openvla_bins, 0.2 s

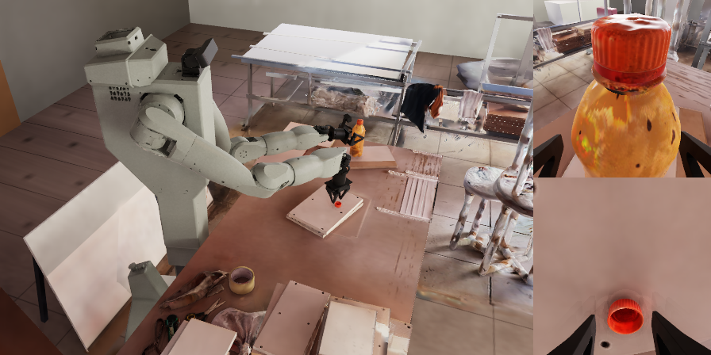R 309 94 2066, -1 83 56, 82 -31 47, 43. L 462 -219 2392, 92 -2 39, 34 53 -78, 89. Camera 1307, 0 -83 -56

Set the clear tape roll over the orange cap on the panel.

123 116 115 128 128 128 121 117 127 124 128 128 128 255
